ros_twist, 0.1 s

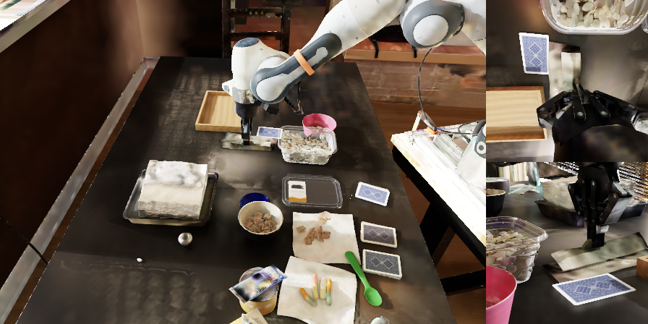R 656 -330 23, -1 0 -100, 31 95 -1, 9. Camera 901 649 770, -18 -75 -64, -97 23 0

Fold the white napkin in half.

twist: {linear: {x: -0.002, y: -0.006, z: -0.012}, angular: {x: 0.00, y: 0.00, z: 0.00}}
gripper: {position: 0.000}
